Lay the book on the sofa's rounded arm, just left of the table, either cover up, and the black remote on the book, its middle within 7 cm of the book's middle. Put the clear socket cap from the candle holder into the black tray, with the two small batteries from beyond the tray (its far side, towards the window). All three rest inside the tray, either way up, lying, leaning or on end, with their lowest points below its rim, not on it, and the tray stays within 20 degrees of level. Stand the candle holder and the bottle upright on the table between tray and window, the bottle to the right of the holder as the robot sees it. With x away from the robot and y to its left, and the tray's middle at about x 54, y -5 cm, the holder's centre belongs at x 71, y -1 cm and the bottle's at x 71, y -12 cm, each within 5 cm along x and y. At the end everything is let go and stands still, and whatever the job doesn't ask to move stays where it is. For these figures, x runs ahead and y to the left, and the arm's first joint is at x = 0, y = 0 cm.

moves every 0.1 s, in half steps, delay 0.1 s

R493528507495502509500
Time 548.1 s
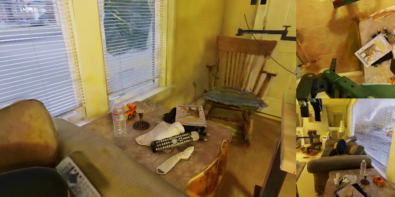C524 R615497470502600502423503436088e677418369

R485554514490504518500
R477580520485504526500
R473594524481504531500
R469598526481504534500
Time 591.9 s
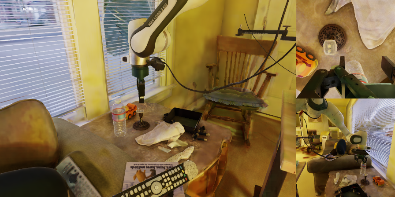C524 R490596456500600500509500400064e577468404

R476540567500504500500
R477542560
R478544552501504501500
R477542547
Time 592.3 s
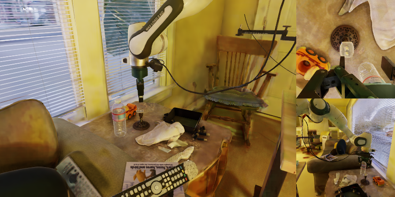C524 R489600465501600499507499400064e576476410

R482542532
R484540518
R488536508
R489532504
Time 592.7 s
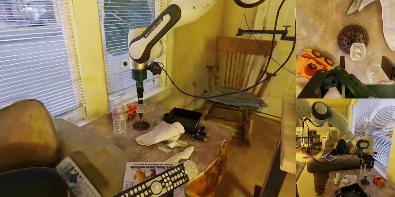C524 R488605469501600500506500400064e576482412

R490528502
R490526505
R492526506
R492522506
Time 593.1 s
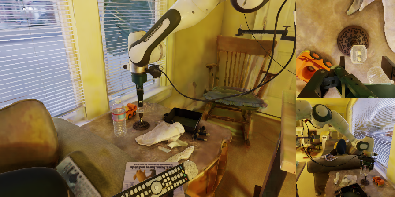C524 R488609469501600499507499400064e575485413

R490518505
R490512505
R489508504
R489508504
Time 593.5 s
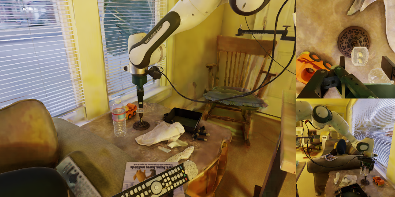C524 R488610469501600499507499400064e575486413

R492508503
R492508503
R495506503
R495504503
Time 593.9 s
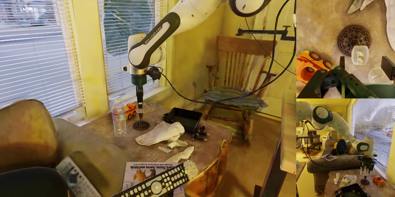C524 R488610469501600499507499400064e575487413

R497502503
hold
hold
hold
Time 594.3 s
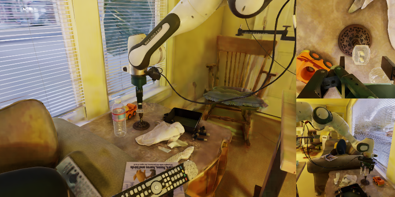C524 R487611470500600500507500400064e575488414

hold
hold
hold
hold
R501516499
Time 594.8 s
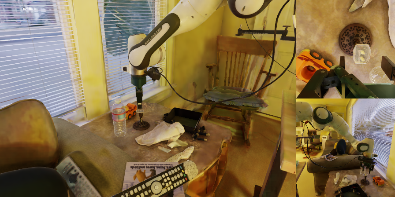C524 R487611470500600500507500400064e575488414

R500532497
R500540497
R499542499
R496536502
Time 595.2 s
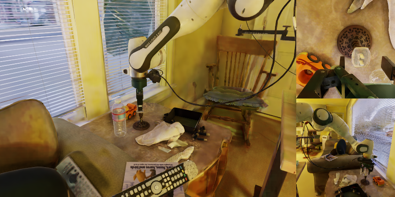C524 R488616469500600500506500400064e575491414

R495528503
R495520503
R493516502
R493510502
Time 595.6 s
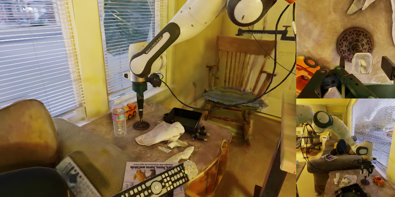C524 R488619469500600500506500400064e575494414

R493504502
R493502502
R493500502
R495500503
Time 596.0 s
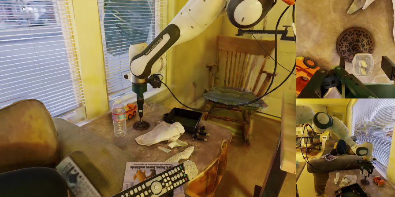C524 R488620469500600500506500400064e575495414

R495500503
R496500502500500500460
R499500501499500499460
R500500500499500499460
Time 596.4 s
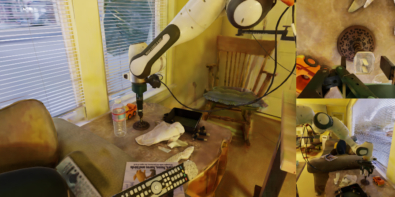C524 R487620469500600500506500400051e575495414

R501500499499500499460
R503500497499500499460
R504498496499500499466
R505498497499500499467
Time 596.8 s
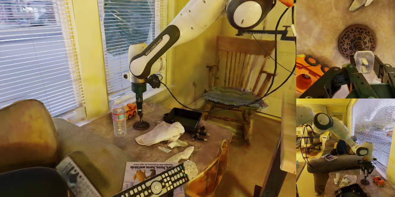C524 R487620470499600500506501400034e575496415

R505498497499500499466
R505498497
R505498497
R504498498
R504498498
R505478497
R507458498
R513434501
R521414500
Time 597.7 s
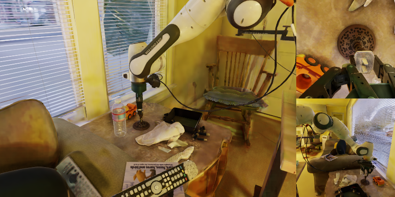C524 R487616470499600500506500400034e576492415

R523428499
R524448494
R521470492
R519486490503494497490
